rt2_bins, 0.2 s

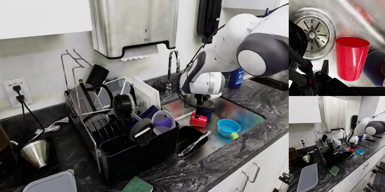R 663 -302 97, 18 -14 -97, 50 -84 21, 87. Camera 184 516 690, 66 -58 -48, -67 -75 -1

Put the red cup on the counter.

0 131 130 125 127 128 128 0
